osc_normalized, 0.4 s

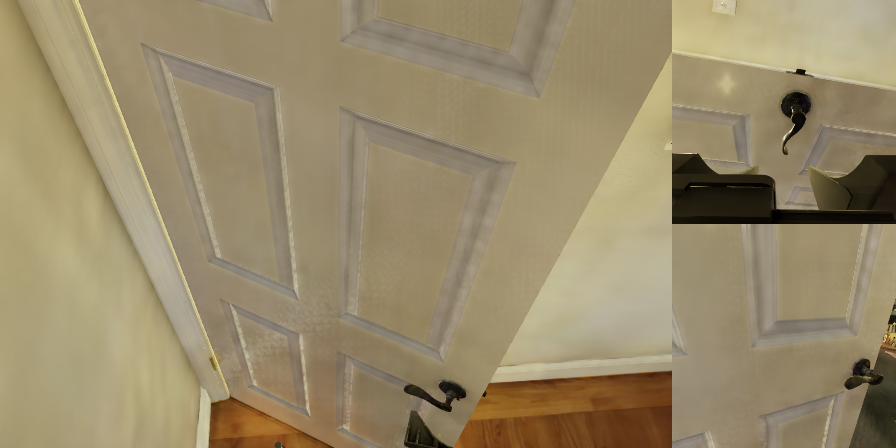R 334 215 135, 94 -34 -2, -6 -13 -99, 74. Camera -62 424 1370, 61 -6 -79, -10 -100 0

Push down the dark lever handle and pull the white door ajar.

[-0.082, 0.002, 0.048, 0.007, -0.003, 0.102, -0.99]
